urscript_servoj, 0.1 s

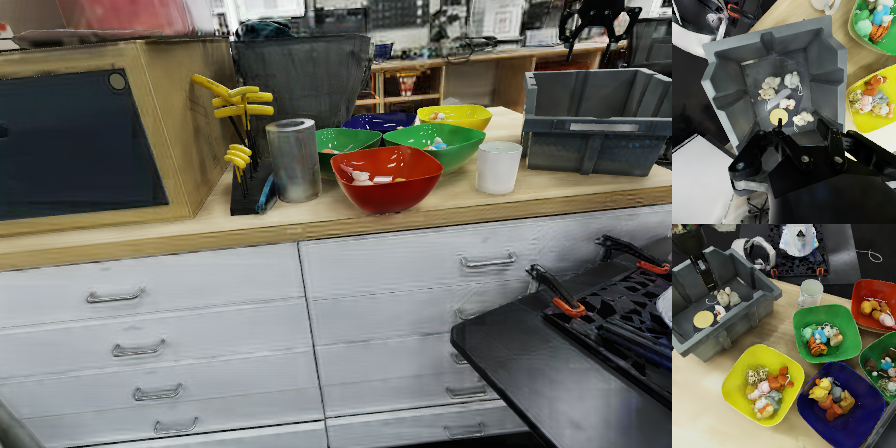R joints -8 -4 -25 -122 -1 121 27, 454 -285 215, 4 2 -100, 87 49 5, 64. Camera -97 579 312, 81 -33 -48, -41 -91 -8
servoj([-0.1329, -0.0698, -0.4348, -2.1280, -0.0102, 2.1044, 0.4747])
rq_move(70)

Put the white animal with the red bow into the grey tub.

servoj([-0.1323, -0.0556, -0.4285, -2.1031, -0.0469, 2.0741, 0.5220])
